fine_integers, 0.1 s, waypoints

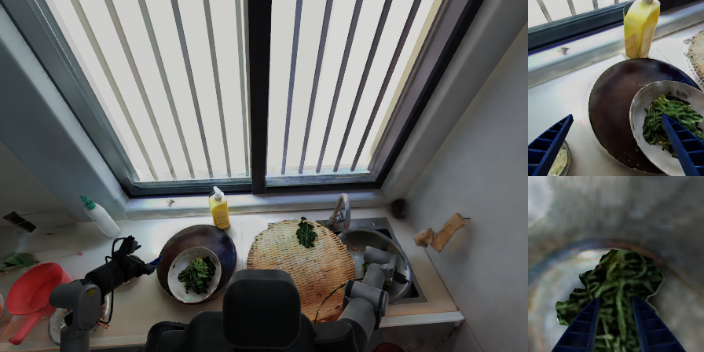R 387 -624 123, 7 -36 -93, -83 49 -25, 36. L 341 412 468, 76 -31 -58, -38 -92 0, 102. Camera -91 -27 1367, 69 -1 -73, 0 -100 1
38684,-62373,12269,14238,-26140,5431,3579,34079,41230,46786,25924,-5156,13422,10220

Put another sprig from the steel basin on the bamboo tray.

38708,-62480,12363,14175,-26183,5413,2371,34079,41230,46786,25924,-5156,13422,10220
